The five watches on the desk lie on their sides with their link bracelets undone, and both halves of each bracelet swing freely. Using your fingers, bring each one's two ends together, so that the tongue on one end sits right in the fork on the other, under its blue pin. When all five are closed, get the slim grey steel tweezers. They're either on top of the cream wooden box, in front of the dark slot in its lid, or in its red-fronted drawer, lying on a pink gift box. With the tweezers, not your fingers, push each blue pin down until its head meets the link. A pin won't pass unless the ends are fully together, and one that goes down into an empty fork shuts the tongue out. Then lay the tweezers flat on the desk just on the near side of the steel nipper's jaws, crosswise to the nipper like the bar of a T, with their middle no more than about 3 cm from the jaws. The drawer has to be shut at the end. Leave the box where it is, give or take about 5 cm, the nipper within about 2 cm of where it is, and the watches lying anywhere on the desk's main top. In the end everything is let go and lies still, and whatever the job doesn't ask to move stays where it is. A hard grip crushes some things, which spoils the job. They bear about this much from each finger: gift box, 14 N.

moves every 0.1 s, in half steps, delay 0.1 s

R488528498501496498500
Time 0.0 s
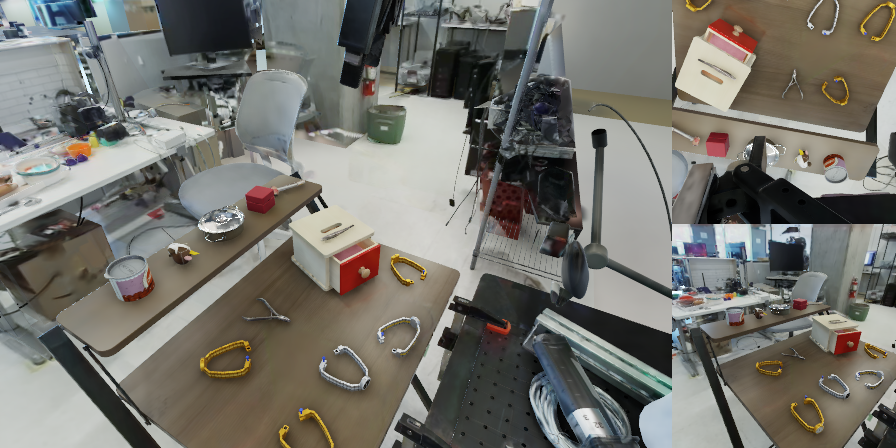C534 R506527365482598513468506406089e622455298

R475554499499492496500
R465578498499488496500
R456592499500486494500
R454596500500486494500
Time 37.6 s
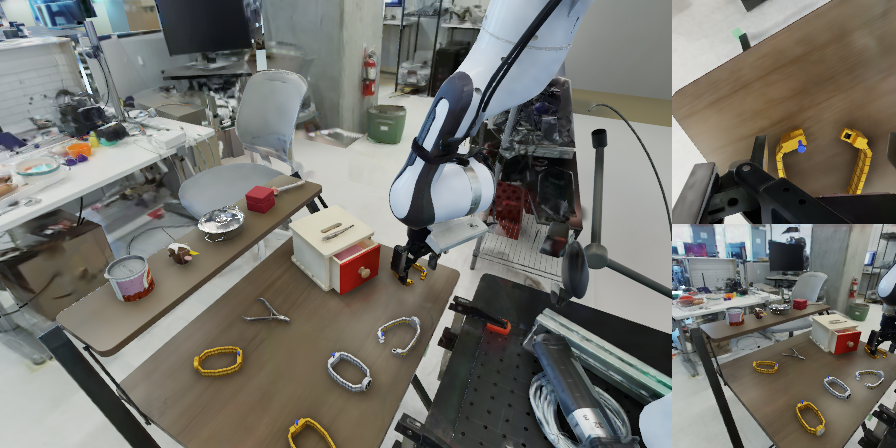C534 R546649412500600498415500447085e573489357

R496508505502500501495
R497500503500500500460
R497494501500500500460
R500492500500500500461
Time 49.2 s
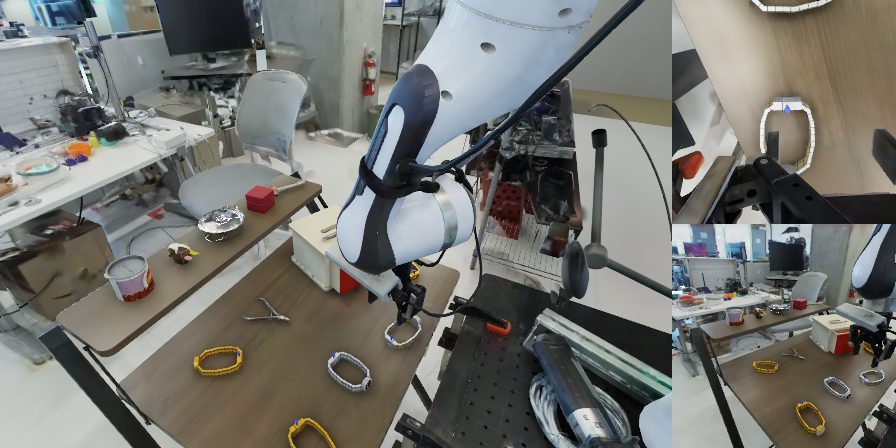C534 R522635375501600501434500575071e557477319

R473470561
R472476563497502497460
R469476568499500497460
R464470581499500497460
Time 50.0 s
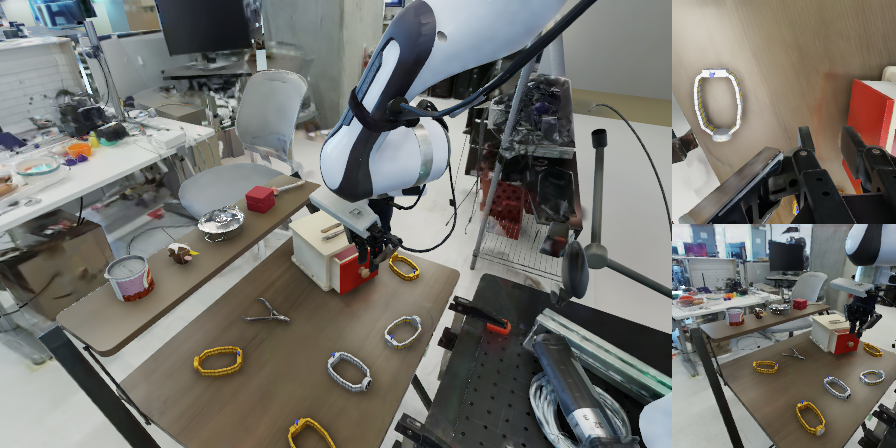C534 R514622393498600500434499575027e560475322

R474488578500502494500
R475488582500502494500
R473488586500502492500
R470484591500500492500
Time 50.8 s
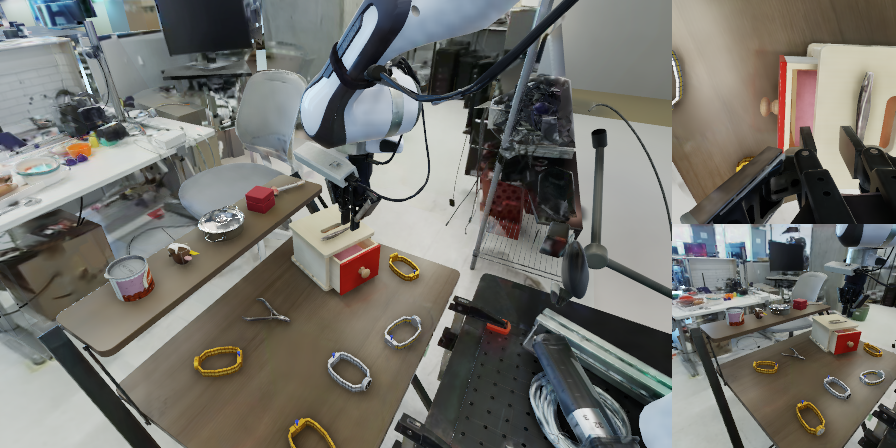C534 R506611414496600500434498575026e558479329

R486516552500500492500
R488524545499500491500
R490528541499500491500
R491530537499500491500
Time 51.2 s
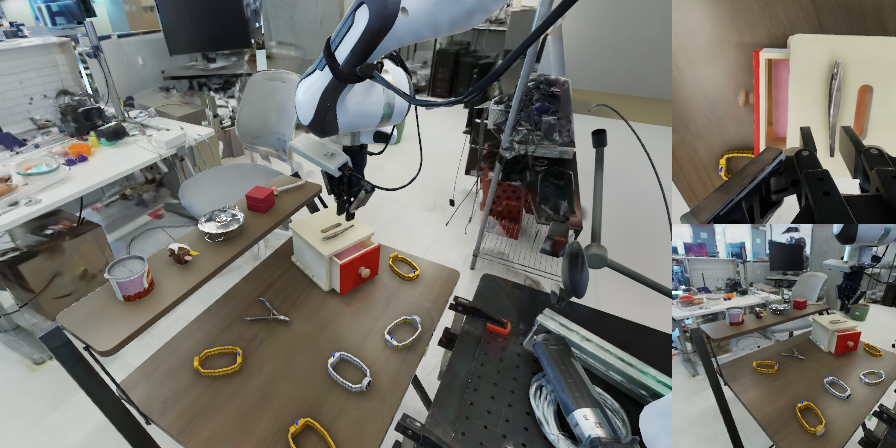C534 R504610419497600500434498575026e557482331

R492530533500500494500
R492532525500500494500
R495536517498500493500
R494538513
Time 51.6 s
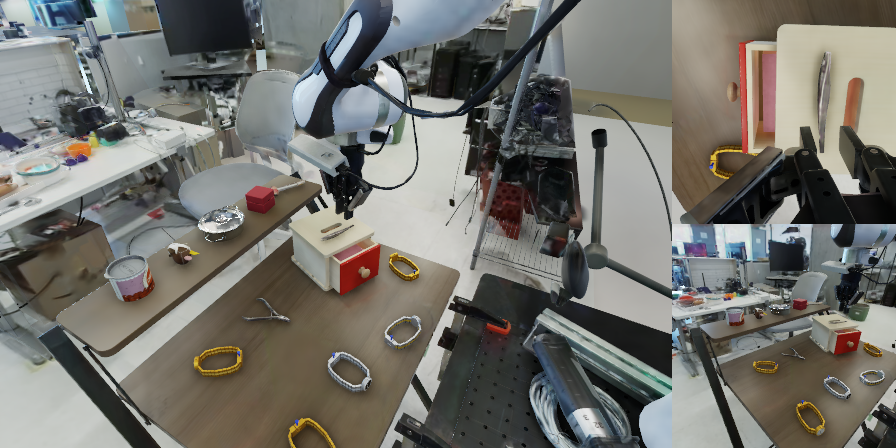C534 R503611423498600501434498575026e555485333

R495536511
R495530511
R495526511
R495522511
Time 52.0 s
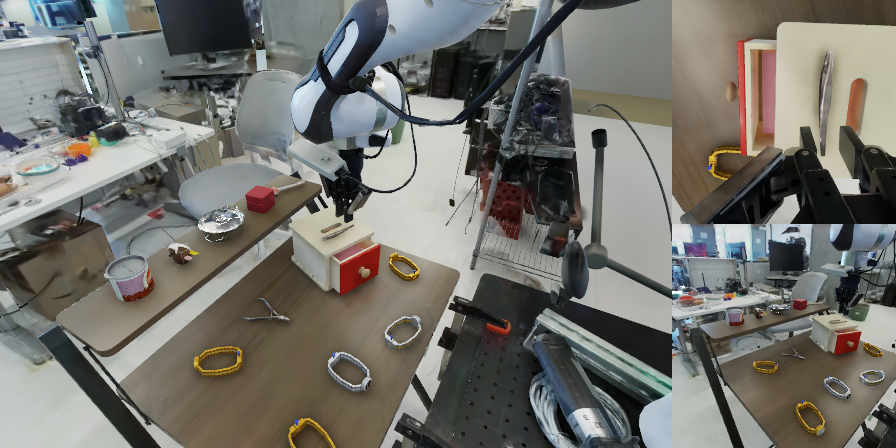C534 R503613423499600501434499575026e554486333

R495520509
R497518510
R500514508
R499508504
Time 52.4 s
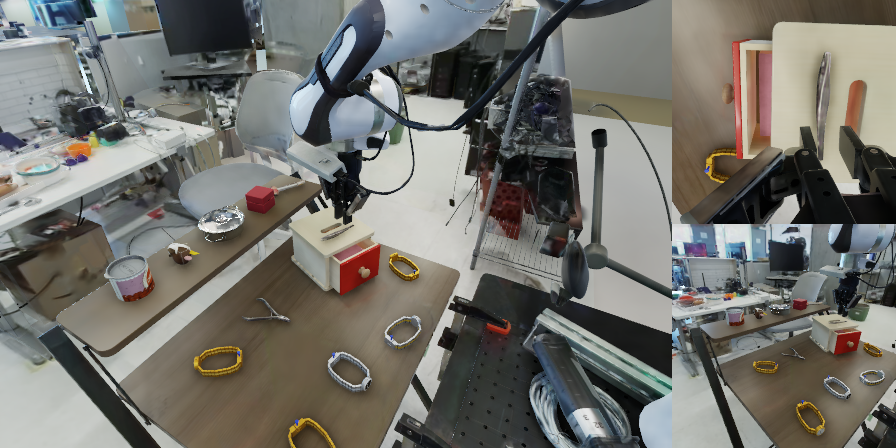C534 R503615424500600500434500575026e554488335

hold
hold
R501496498
R503496499
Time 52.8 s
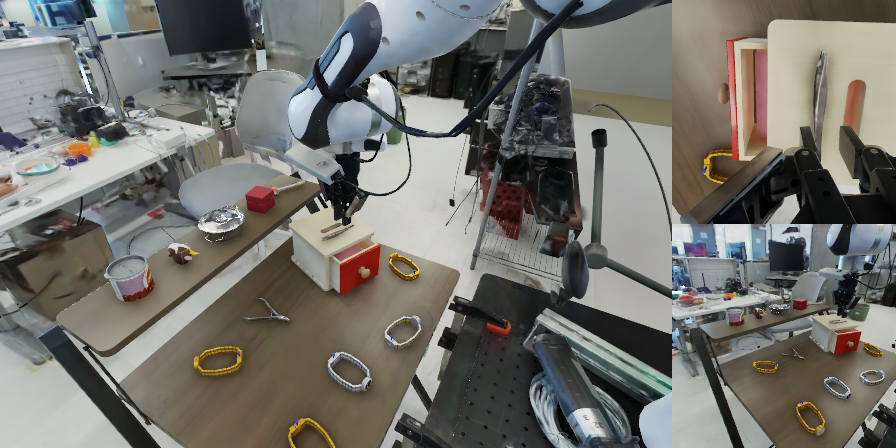C534 R502616424501600500434501575026e553489336

R503496497
R503496497
R503496497
R503496497
R503496497
R503496497
R501506496499502502500
R499514497
R499524496499504502500
R499530497499506502500
R496530499
R496532501
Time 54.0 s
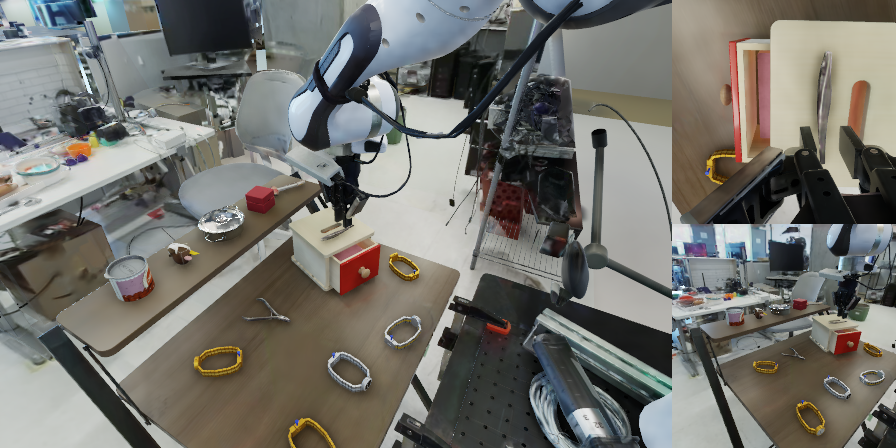C534 R503618423501600499435502576026e553490336

R492532504
R492530506
R489528507
R489524509505502506500
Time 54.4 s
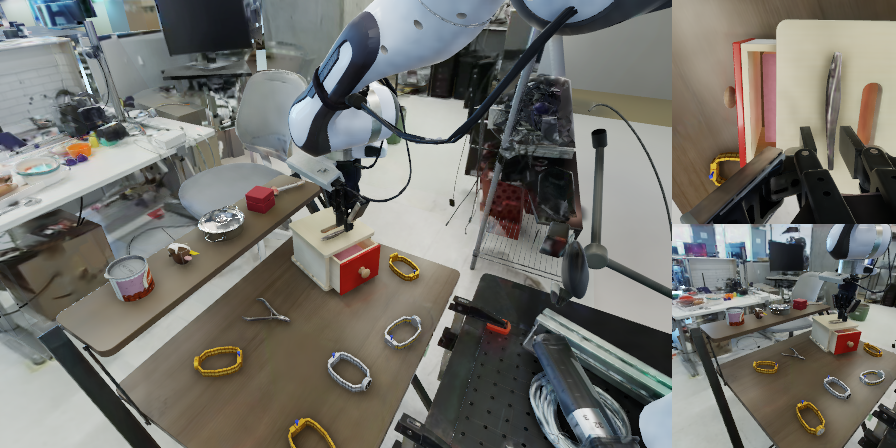C534 R504620423502600498436503576026e552490336

R486522510505502506500
R486520510505502506500
R486520510505502506500
R488520511505502506500
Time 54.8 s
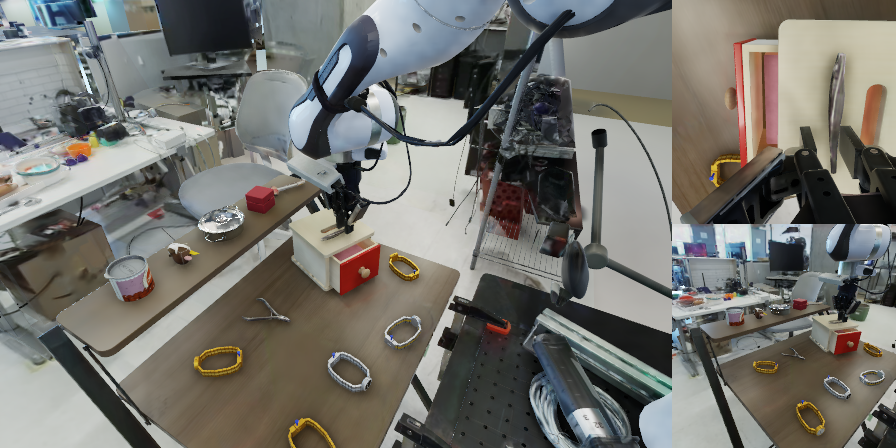C534 R504621422503600498436503576026e552491336

R488520511505502506500
R488520511505502506500
R488518511505502506500
R488518511505502506500
R491516510503502505500
R494512506
R496504505
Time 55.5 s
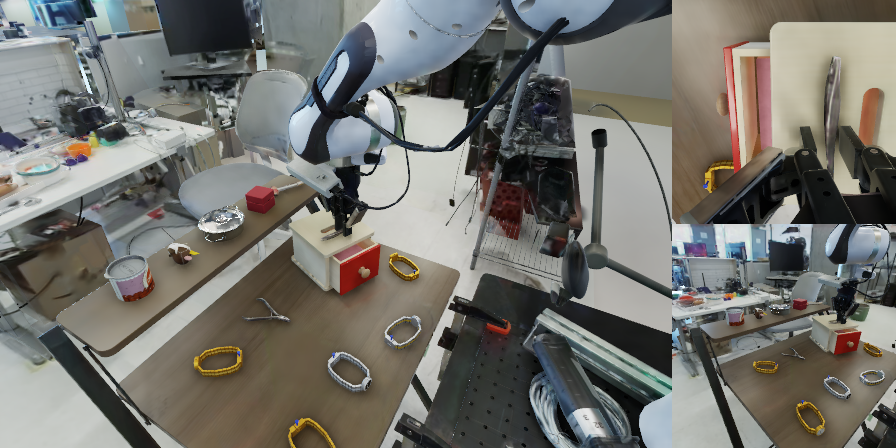C534 R503623423501600499437501578026e551492337

R497498503
hold
hold
hold
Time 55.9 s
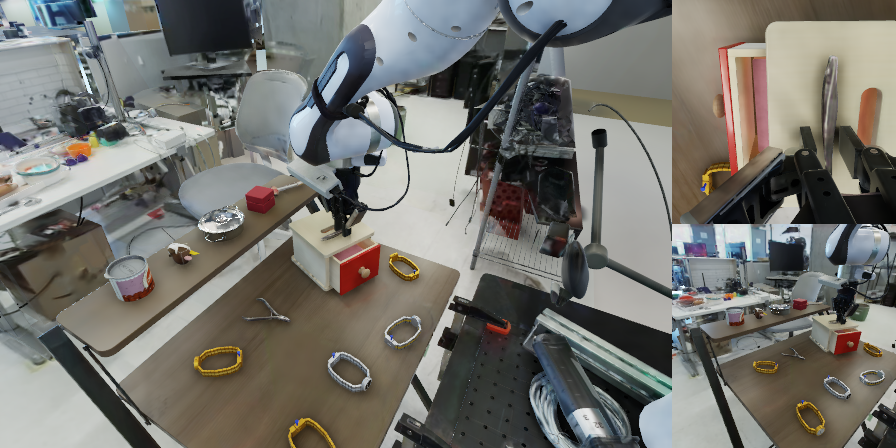C534 R503623423500600500437500578026e551492337

R498500499500498500475
R500500500500498500475
R500500500500500500478
R500500500500500500487
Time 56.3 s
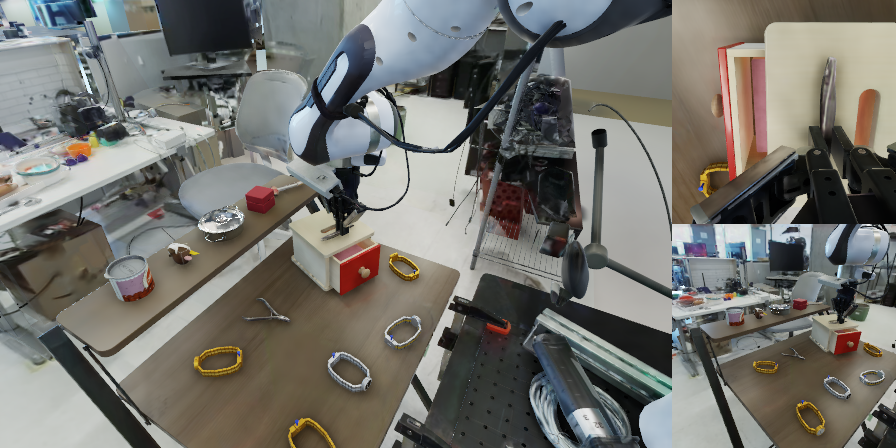C534 R502623424500600500436500577009e551492337

R500500500500500500492
R500502500500500500492
R500502500500500500492
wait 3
R506498495499500497492
R509494490497500497492
R516472488497496497492
R523450488497492497492
R540440487497476497492
R557436484497462497492
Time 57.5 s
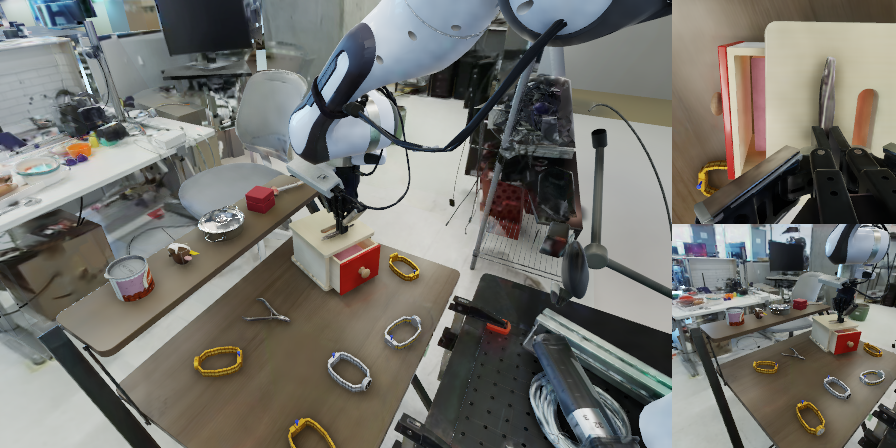C534 R502622424500600500434499575009e552492337

R574444477495452496492
R586456472495448496492
R589470469495448496492
R585480468496446499492
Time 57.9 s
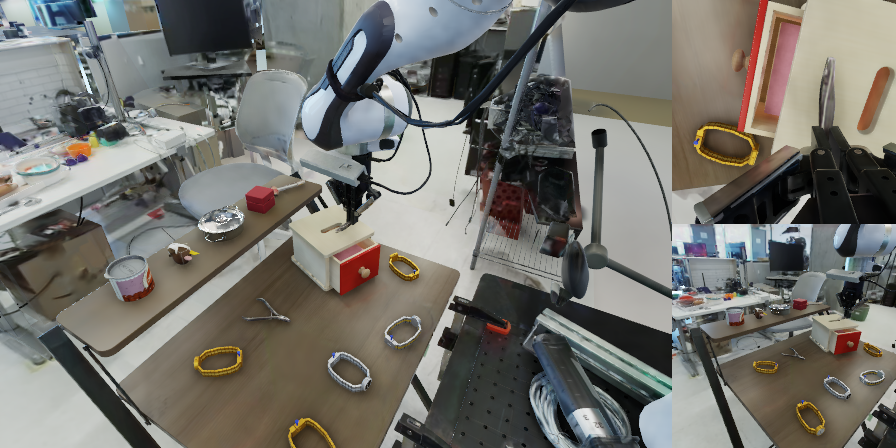C534 R511617425501600499417501556009e557486337

R579490468498446499492
R576498469500444500492
R572506470500444500492
R570510471500444500492
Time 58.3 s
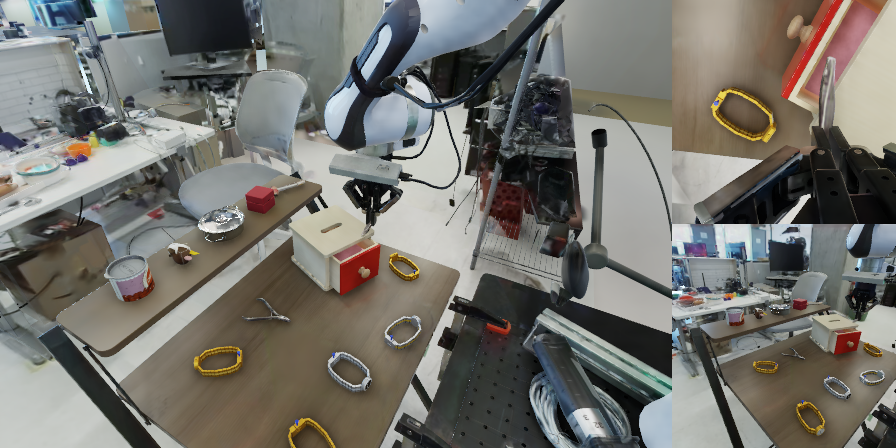C534 R520618424501600499406501535009e561483338

R565516472500444500492
R562518475499444502492
R560522477499444502492
R560524477500444500492
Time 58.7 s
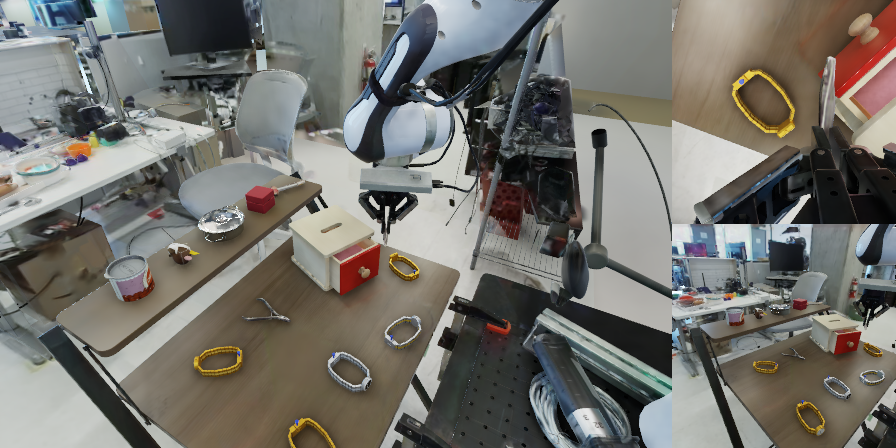C534 R528623423500600499400501507009e564482341

R557526478500444500492
R553528479500444500492
R550530480502446501492
R547532483503450499492
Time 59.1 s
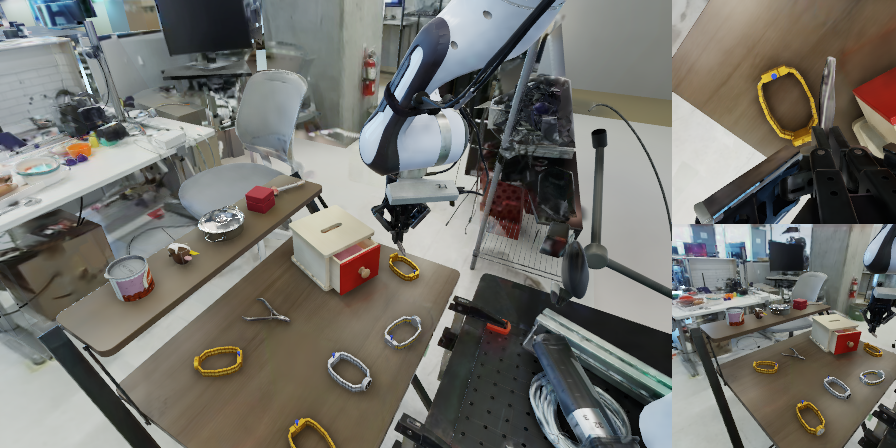C534 R536630421499600499403499477009e568482346

R538526485503460499492
R529526486501464498492
R523524488501468498492
R519522491503472497492
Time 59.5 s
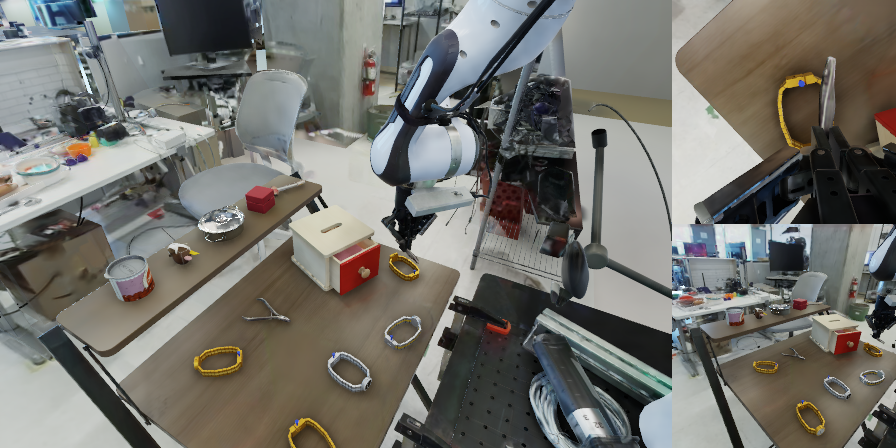C534 R539634420499600499408498461009e570483349

R519520491503476497492
R518516491503480497492
R516514490501486498492
R513514491501490498492
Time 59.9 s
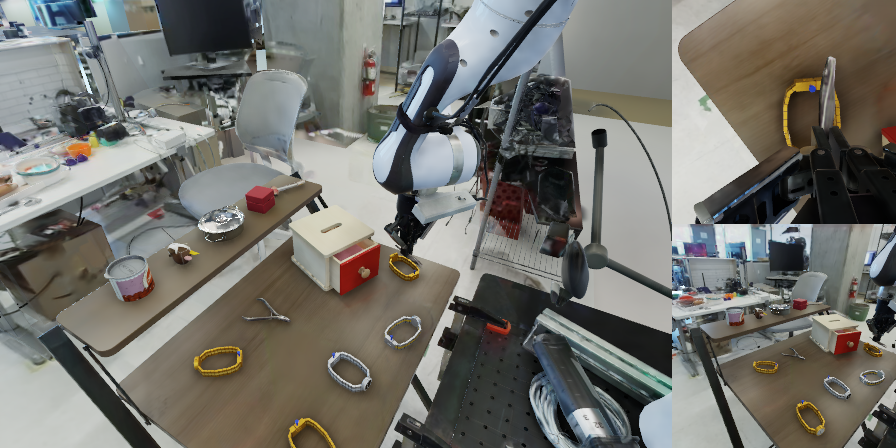C534 R540637420499600499413499451009e570485351

R513514493501494498492
R510510495501496496492
R510506495
R508502496
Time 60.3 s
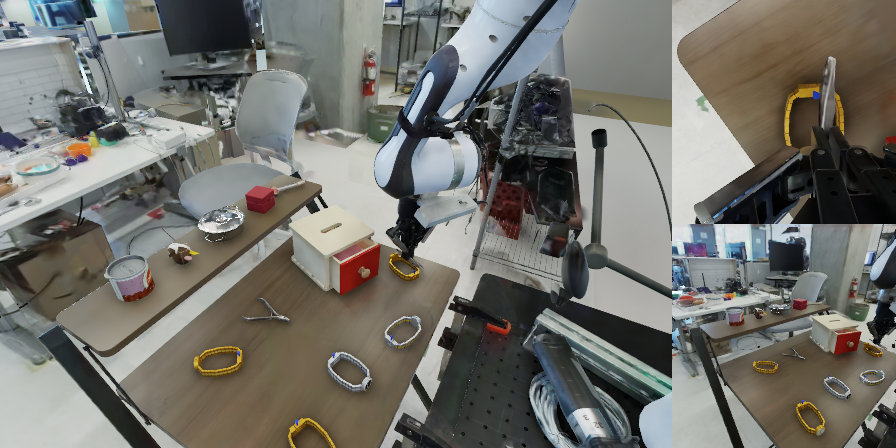C534 R541639420499600499414498449009e570486352

R507500498
R507498498
R507498498
R507498498
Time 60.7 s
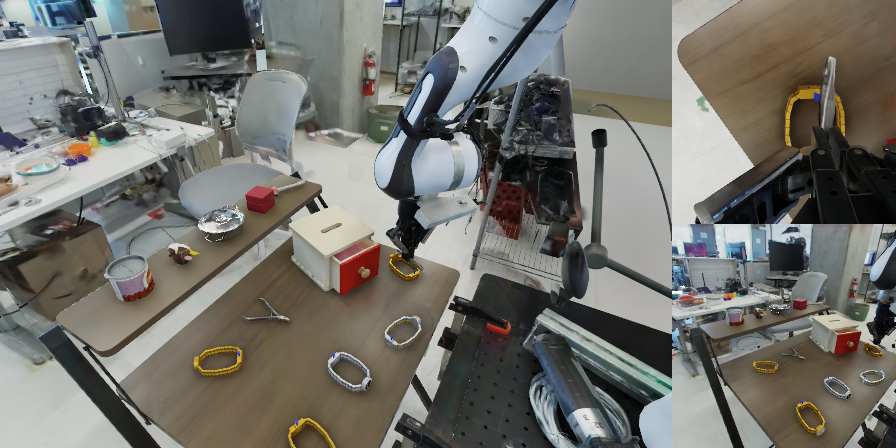C534 R541640420499600499414499449009e570486352

R507498498
R506498495
R506498495
R505498497
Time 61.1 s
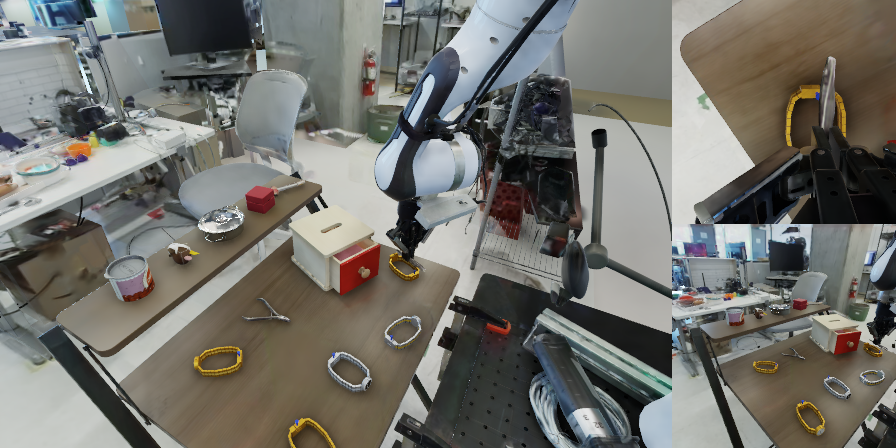C534 R542640420500600499415500447009e570486352

R503498497
R503496499
R503496499
R500496500
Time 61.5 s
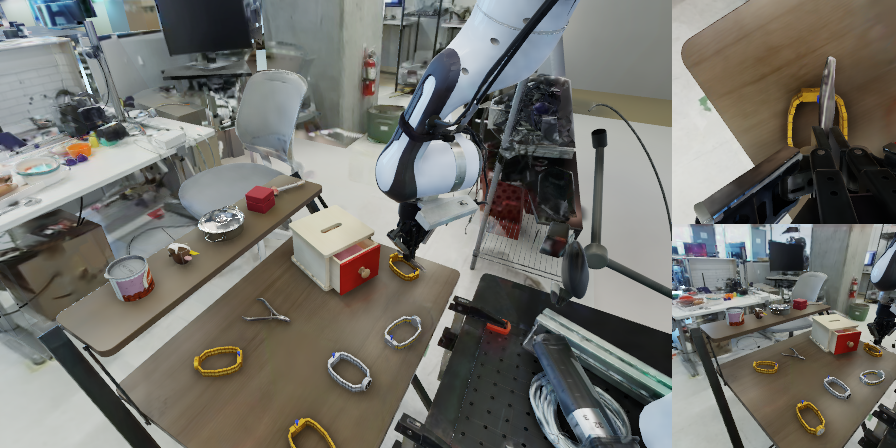C534 R542640419500600499414500448009e570486352

R500496500
R498496499
R499496497
R499496497
hold
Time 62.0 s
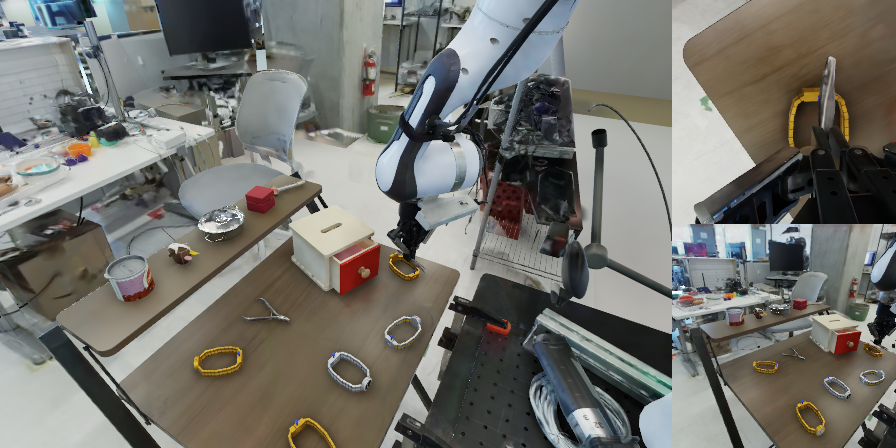C534 R542640419500600499414500448009e570486352

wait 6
R499506502
R499512504
R499518504
R499522504
R499528504
R497530503
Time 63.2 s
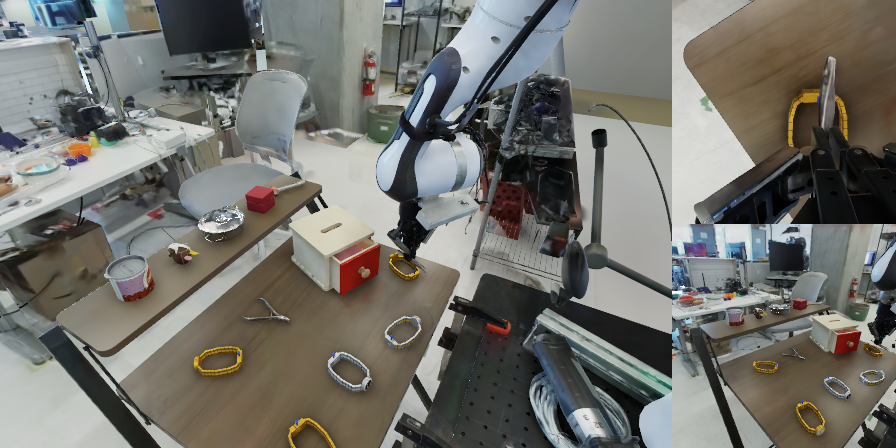C534 R542640419501600499414500448009e570486352

R496534505
R494534506
R493536508
R491536510
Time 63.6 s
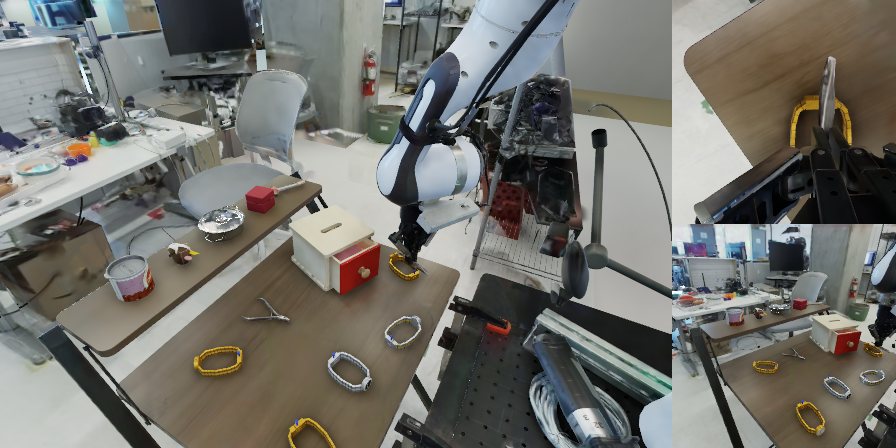C534 R543641418501600499414501448009e570487352

R489536509
R489536509
R489532509
R486528510
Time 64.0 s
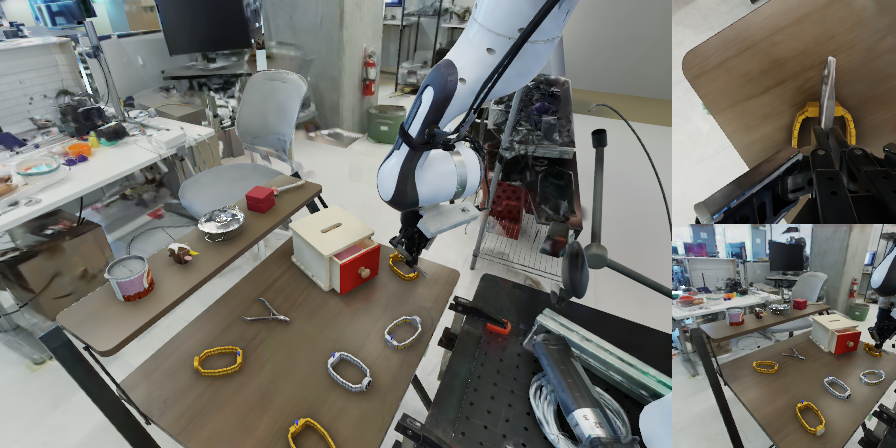C534 R544644418502600499415501448009e569488353

R486524512
R486522512
R486522512
R486522512
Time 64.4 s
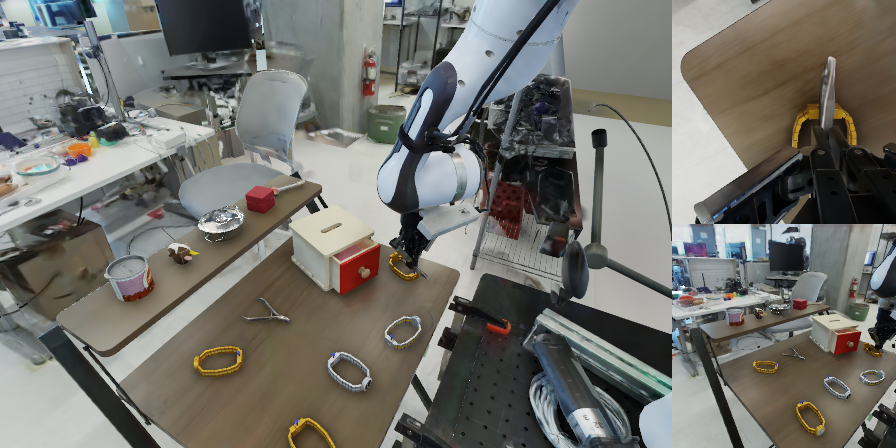C534 R543644418502600499415501448009e569489353

R488520511
R493516508
R496510505
R499504504
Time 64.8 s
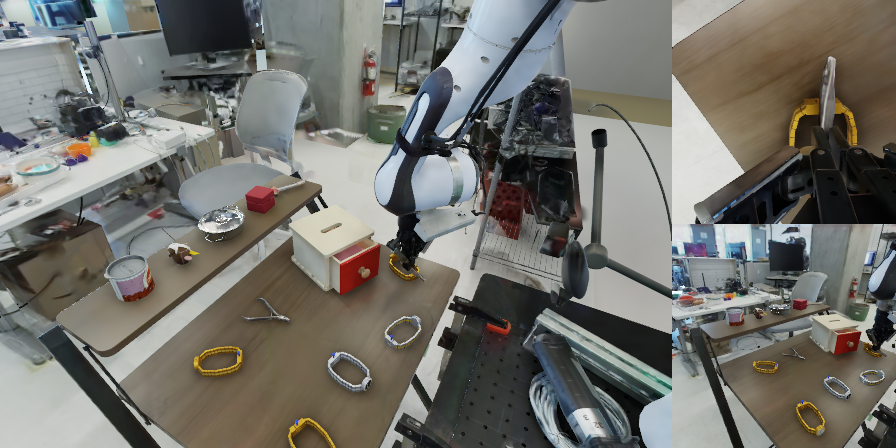C534 R542646419501600499414500449009e568490355

hold
hold
R503502497
R503502497
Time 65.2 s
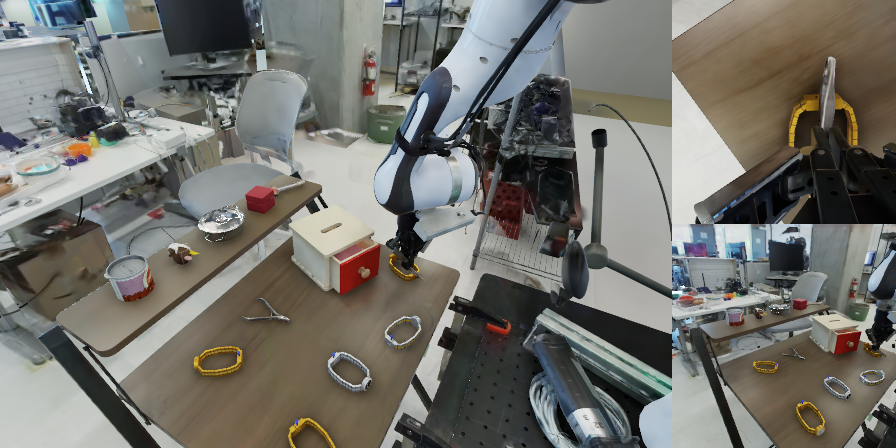C534 R542646420500600499414500449009e569491355

R503502497
R503502497
R503502497
R503502497
R503502497
R505498491
R509494486497500497492
R505472478497498497492
R501448469497496497492
R489440442496490499492
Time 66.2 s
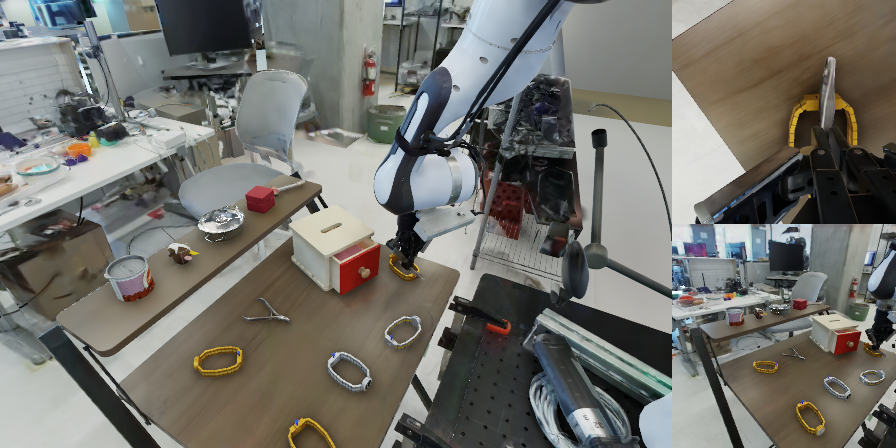C534 R542646419500600499414500448008e568490355

R479434420496484499492
R471430410498480499492
R467434402498478499492
R466440400500478500492
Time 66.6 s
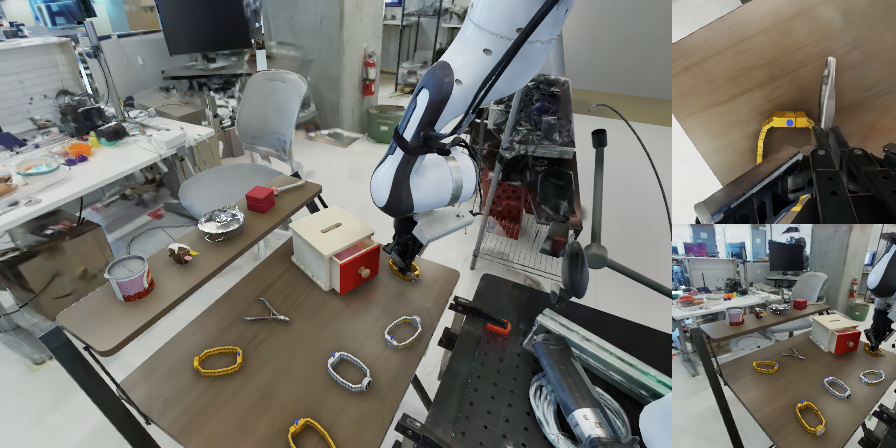C534 R537643409501600497419499442008e567486350

R467446402502478501492
R469450403504478501492
R469452403504478501492
R471452405504480501492
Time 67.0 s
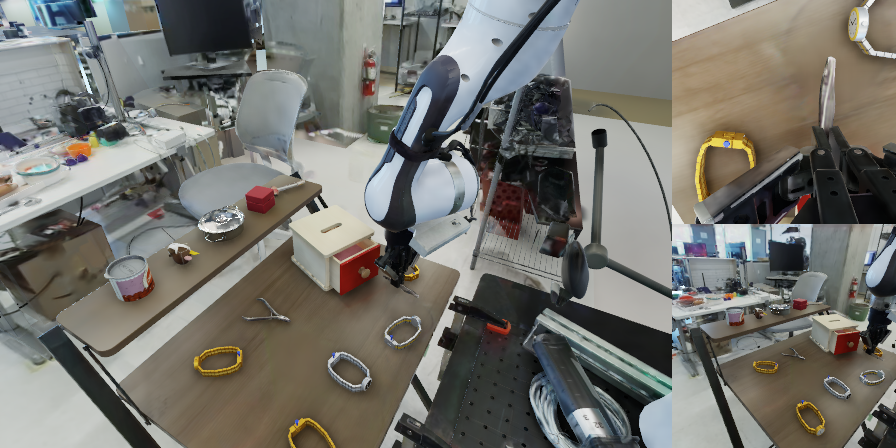C534 R531641395500600498426499433008e566482343

R468452406504480501492
R468452406504482501492
R473454418502484501492
R475458425502488501492
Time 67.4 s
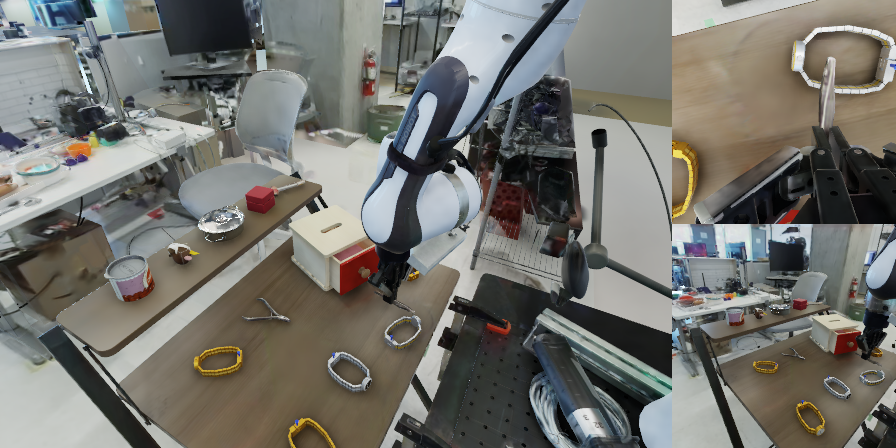C534 R526639384500600498433499425008e565479338

R480462435504490501492
R484466445504492501492
R488468457504494501492
R492474466
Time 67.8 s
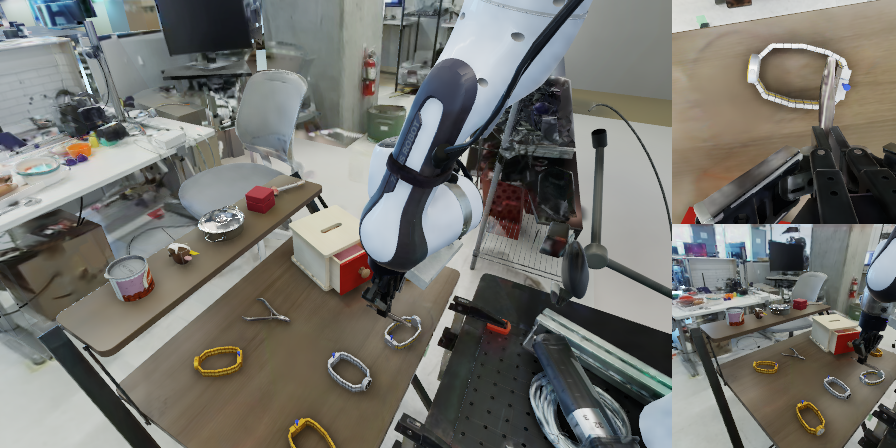C534 R522639375500600498439499421008e564478334

R494478473502498501492
R496482478502498501492
R496486480
R496486484504498501492
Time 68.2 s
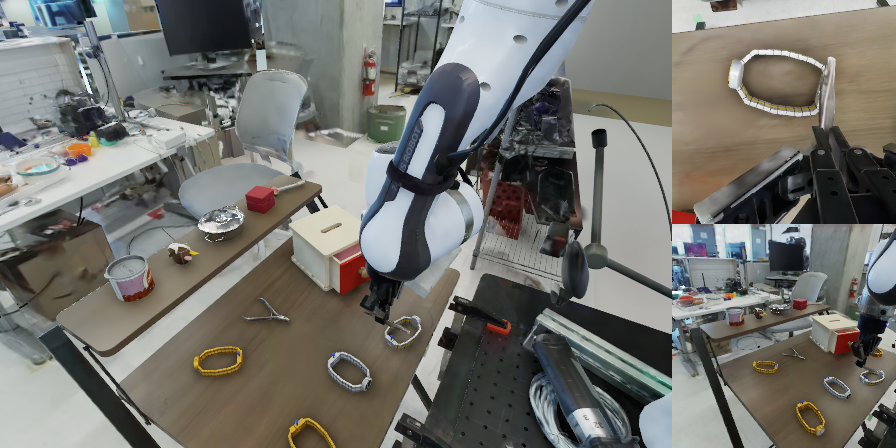C534 R521639372500600498441499419008e563478333

R497492489
R498496493
R497498495
R499496496
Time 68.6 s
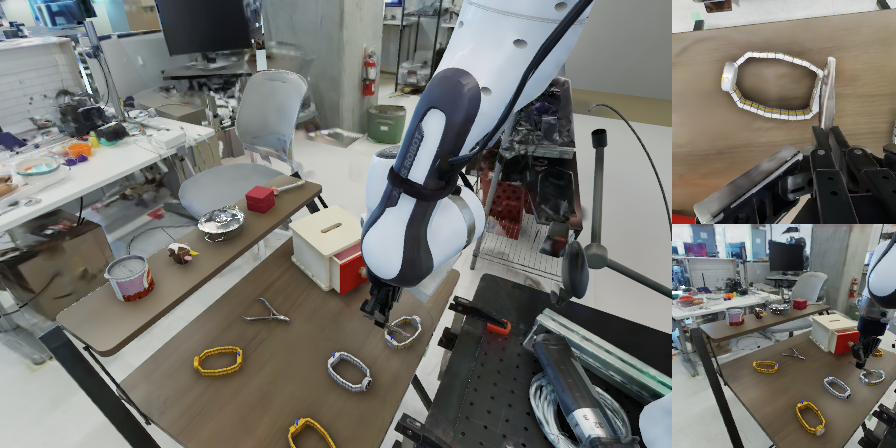C534 R521640370500600499442499419008e562478333

R497490497
R496486499
R494484498
R494482500
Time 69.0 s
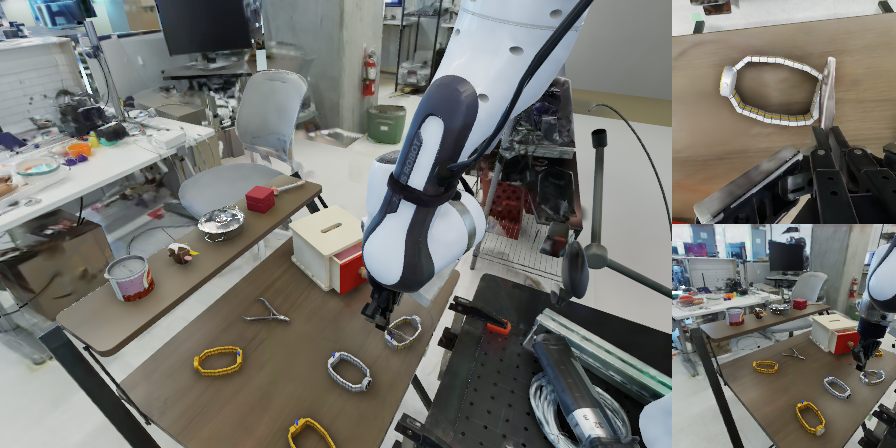C534 R521642370500600499442499418008e562479334

R494482500
R494482498
R496482499
R499484497
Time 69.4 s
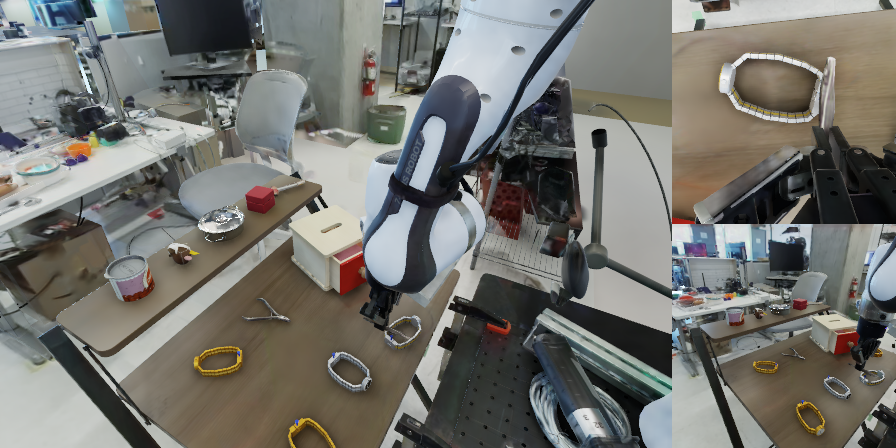C534 R520641370500600500442500419008e562479333

R503488497
R506492495
R509496497
R507500498
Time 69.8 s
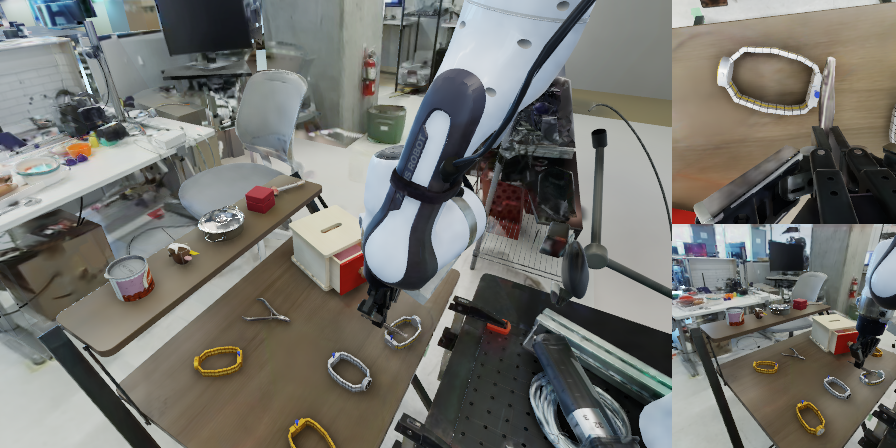C534 R520639370499600500441500419008e563478333

R506500500
R504502501
hold
hold
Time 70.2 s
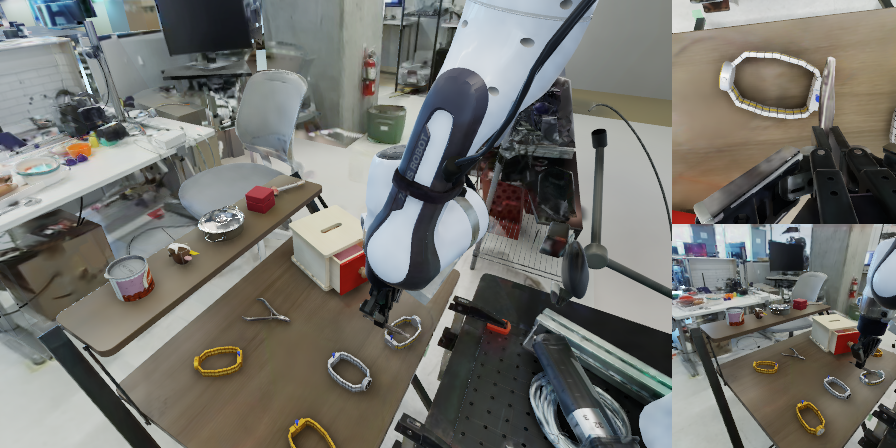C534 R520639370499600500441500419008e563477333

hold
hold
hold
R497506501
R496512505
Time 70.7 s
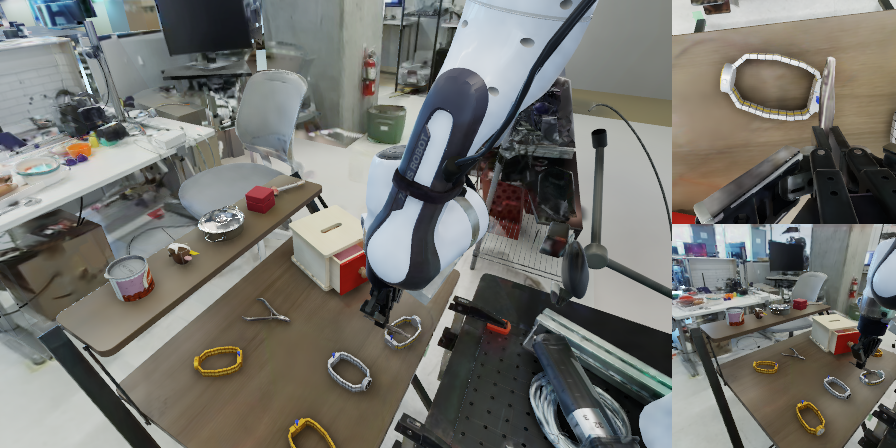C534 R521640370500600500441500419008e563477333

R496518505
R498522506
R498526506
R496530505
R494532506
R491534508
R489534509
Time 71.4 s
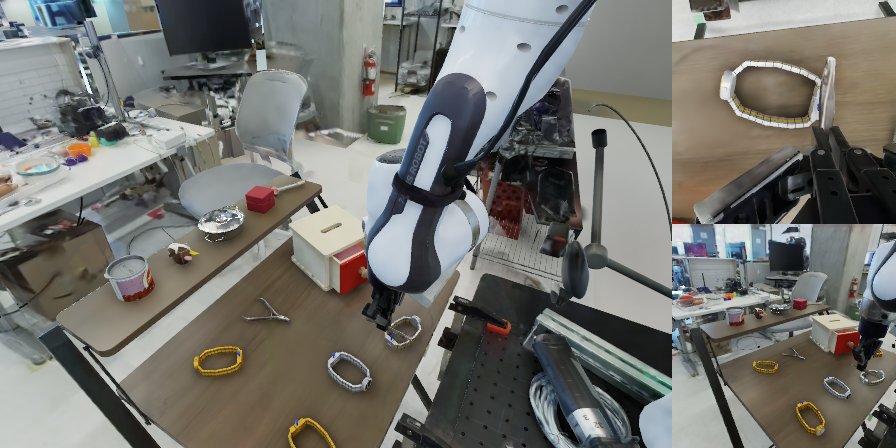C534 R522641369501600499441500419008e562478333

R488536511
R489536509
R489536509
R489530509
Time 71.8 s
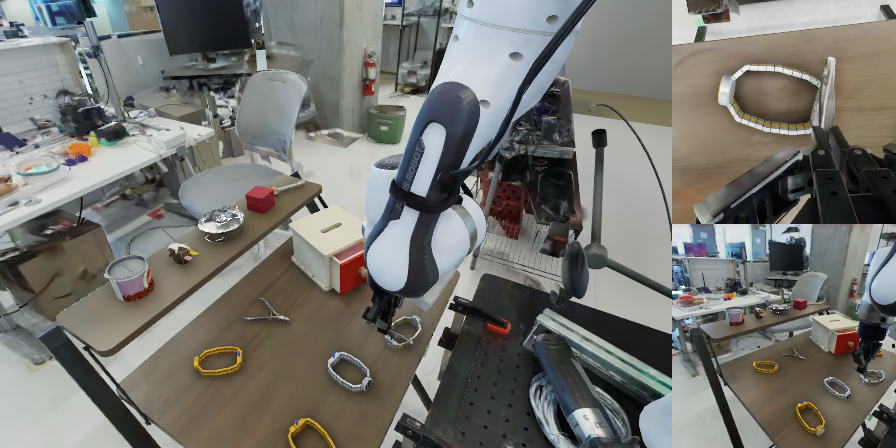C534 R522644369502600499442500419008e561480334

R486526510
R484522510
R484520510
R485520508
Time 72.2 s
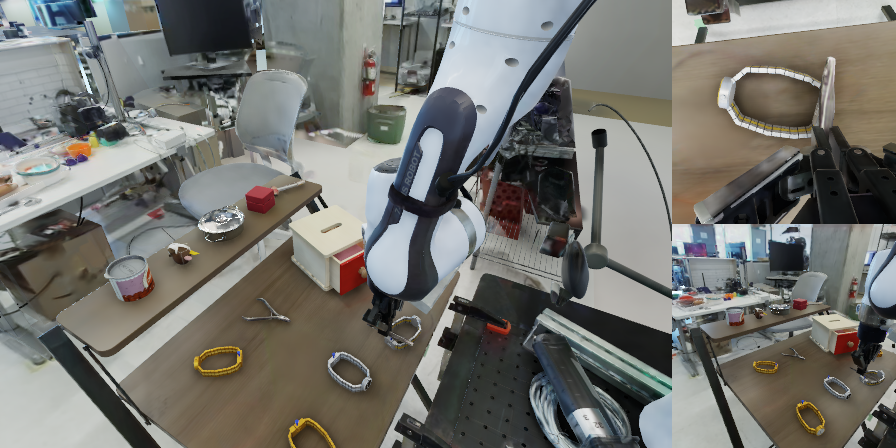C534 R522645369502600499442501419008e560481334

R487520509
R489518507
R494514506
R497508503
